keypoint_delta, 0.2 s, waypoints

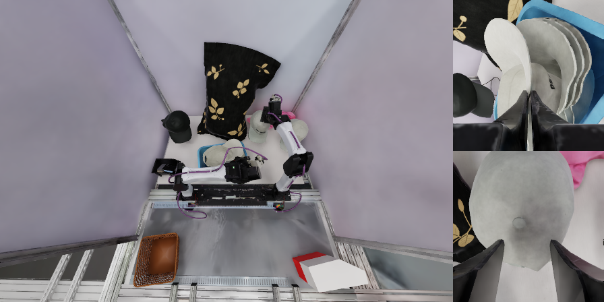R 264 684 643, 8 58 81, 98 9 -16, 50. L 48 682 333, 18 48 86, 43 75 -50, 3. Camera 955, -2 87 49, 100 3 0

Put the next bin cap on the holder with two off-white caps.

R510459464476476507479507504 L458456481533477502535485497
